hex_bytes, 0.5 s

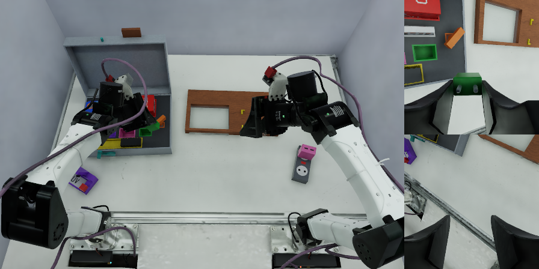R 136 695 407, -62 67 41, 78 47 42, 54. L -172 793 494, 36 69 63, 88 -47 1, 36. Camera 976, 0 87 49, 100 0 0

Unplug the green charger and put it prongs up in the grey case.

7899026F75B185E63F61084C6BE9C3A1087D953BDD
